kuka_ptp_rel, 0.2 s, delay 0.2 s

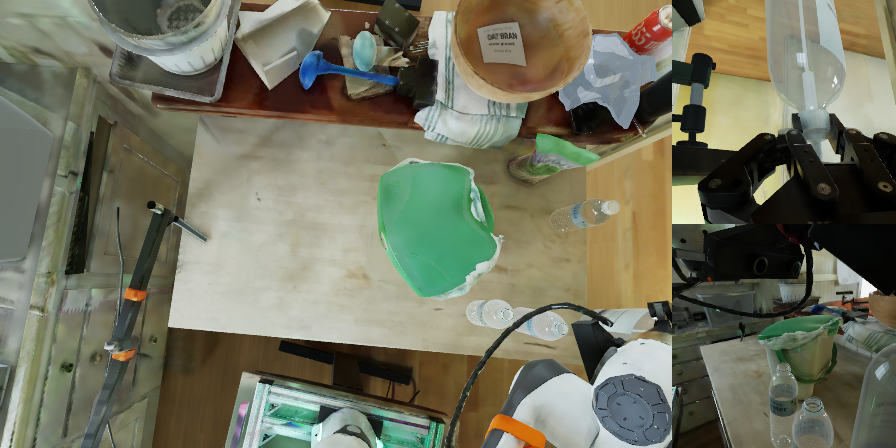R joints -58 -15 11 -133 -41 161 53, 430 -455 340, 31 -70 -65, 90 43 -2, 29. Camera 384 120 995, 14 3 -99, 23 -97 0

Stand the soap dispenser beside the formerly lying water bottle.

PTP_REL {A1 -2.50, A2 0.45, A3 2.98, A4 -1.50, A5 -7.43, A6 -1.57, A7 10.62}
GRIP(0.3)
